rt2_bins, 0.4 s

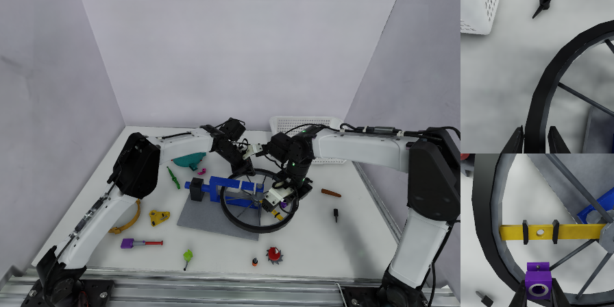R 261 -174 96, 4 1 -100, 77 64 4, 22. L 411 -74 68, 10 -64 -76, -99 -14 -1, 19. Camera -174 11 666, 75 0 -66, 2 -100 2

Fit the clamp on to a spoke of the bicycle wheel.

0 125 130 120 126 131 130 255 128 128 128 128 128 128 221
